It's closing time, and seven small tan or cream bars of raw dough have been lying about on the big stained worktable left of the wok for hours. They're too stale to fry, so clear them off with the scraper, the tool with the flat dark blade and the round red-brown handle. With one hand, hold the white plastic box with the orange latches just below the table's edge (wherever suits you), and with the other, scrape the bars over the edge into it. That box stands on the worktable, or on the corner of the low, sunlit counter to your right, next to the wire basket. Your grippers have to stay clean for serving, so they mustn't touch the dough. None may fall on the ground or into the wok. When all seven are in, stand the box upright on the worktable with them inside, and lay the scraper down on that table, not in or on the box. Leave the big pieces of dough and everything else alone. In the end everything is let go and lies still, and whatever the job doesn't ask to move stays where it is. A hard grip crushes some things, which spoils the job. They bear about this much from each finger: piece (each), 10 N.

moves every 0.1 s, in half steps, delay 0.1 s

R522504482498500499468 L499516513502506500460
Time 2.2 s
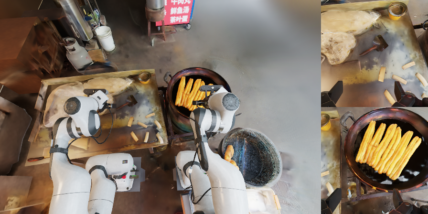C562 R568695361499587549600501500089e551654210 L414698357501588547600499500089e431653208

R546510462496500499468 L500534525503512497460
R569514444491500498470 L499548539505518497460
R565510447493500498488 L501544537505516497471
R568504440495500495500 L504546540505518495488
R568502434497500495500 L507546544505520495495
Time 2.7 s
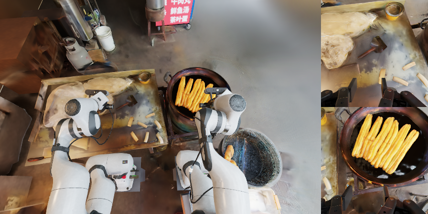C562 R576698356499590544600502499057e550655210 L413703360504587549600499494044e428651210

R574504426494500493500 L506550548507522496500
R561500438 L506540540505518497500
R561502438497500495500 L504544542505518497500
R564504435495500495500 L504544542505520497500
R571506429495500495500 L503550547505522497500
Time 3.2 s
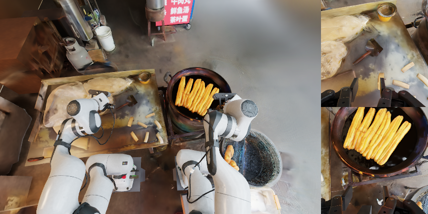C562 R587700346501591541600500498057e546658207 L414712367511585551598497483042e422646215

R559502440495500495500 L504542540505518495500
R561500438495500495500 L504544542505518495500
R562500433495498495500 L505544544505518497500
R571502427493498496500 L504550549507520496500
R557500439495498495500 L504542542505516495500
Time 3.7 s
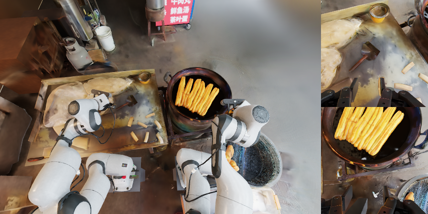C562 R599703336502593536600499498057e543660206 L413720373518583552596497472042e414641224

R556502435495500495500 L504544542505516495500
R557504428495500495500 L503544547505518495500
R562508419492500494500 L502546551507520494500
R549504432495500495500 L501536545505516497500
R546506429495498495500 L499540548505516497500
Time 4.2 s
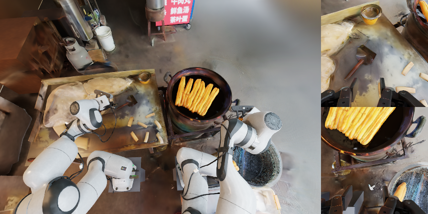C562 R610706326503595532600497497057e540660206 L414729379527581552592495461042e405637234

R545508425495498495500 L498540550506516499500
R551512413492498494500 L497546554505518497500
R540508428495500495500 L497538546504514499500
R537508425495500495500 L495540548504516499500
R536510419495498495500e479536482 L496542550506516499500
